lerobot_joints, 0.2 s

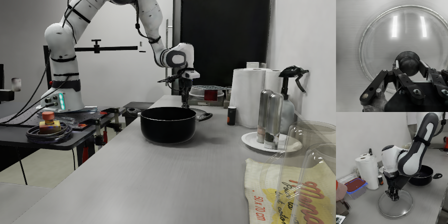R joints 19 39 9 -113 -14 151 40, 526 296 59, 0 1 -100, 1 100 1, 47. Camera 710 -1115 388, -19 95 -24, 98 20 0
{"j1.pos": 19.2, "j2.pos": 38.9, "j3.pos": 8.9, "j4.pos": -113.4, "j5.pos": -14.2, "j6.pos": 151.2, "j7.pos": 40.0, "grip.pos": 54}

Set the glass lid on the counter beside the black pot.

{"j1.pos": 19.1, "j2.pos": 38.5, "j3.pos": 9.0, "j4.pos": -113.5, "j5.pos": -14.1, "j6.pos": 150.3, "j7.pos": 39.8, "grip.pos": 8}
